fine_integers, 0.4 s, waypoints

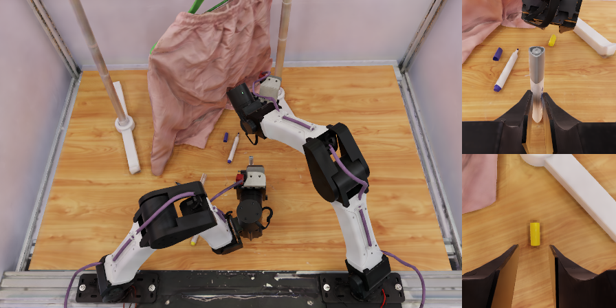R 485 -76 59, 73 -25 -63, -33 -94 -1, 34. L 299 -38 80, 100 -3 1, -3 -100 2, 12. Camera -171 -9 979, 50 3 -86, 0 -100 -3
48497,-7639,5884,26859,-4668,12737,3406,29874,-3800,8020,21814,-102,22069,1180

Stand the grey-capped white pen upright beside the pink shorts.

48555,-7606,5972,26986,-4596,12737,3420,29874,-3800,7620,21775,-788,21982,0
